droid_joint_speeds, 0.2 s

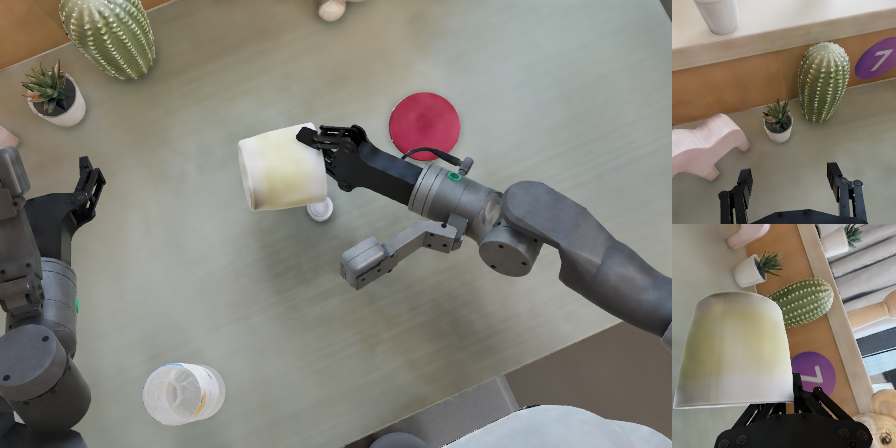R joints -6 29 -34 -96 -50 -7 -6, 429 -33 119, 76 64 -15, 33 -17 93, 6. L joints 5 23 3 -125 -36 59 16, 473 226 203, 82 -13 -56, -16 -99 0, 72. Camera 173 40 1038, 16 -7 -98, -40 -92 0

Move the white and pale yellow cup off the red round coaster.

[0.25, 0.23, -0.09, -0.12, -0.35, -0.02, 0.31, 1.00, 0.00, 0.00, 0.00, 0.00, 0.00, 0.00, 0.00, 0.00]
